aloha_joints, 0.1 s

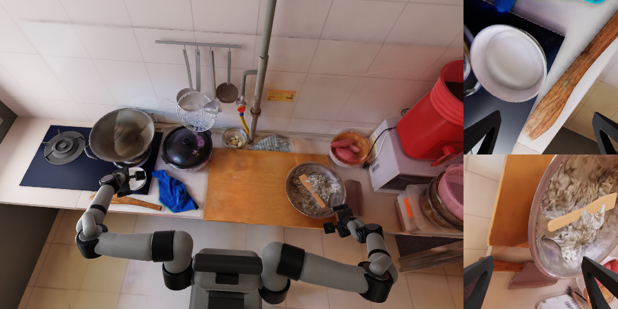R joints -65 98 -92 -87 -24 -33 -8, 274 -487 178, 45 16 -88, 83 30 48, 89. L joints -53 85 -64 -88 7 10 -50, 387 516 166, 17 6 -98, -93 -33 -18, 89. Camera -82 -4 1343, 49 1 -87, 5 -100 2
[-0.918, 1.478, -1.120, -1.529, 0.114, 0.167, -0.876, 0.98, -1.140, 1.711, -1.603, -1.521, -0.411, -0.582, -0.133, 0.99]

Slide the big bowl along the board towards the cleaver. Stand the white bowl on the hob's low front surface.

[-0.919, 1.479, -1.125, -1.536, 0.116, 0.168, -0.879, 1.00, -1.138, 1.713, -1.604, -1.520, -0.412, -0.591, -0.143, 1.00]
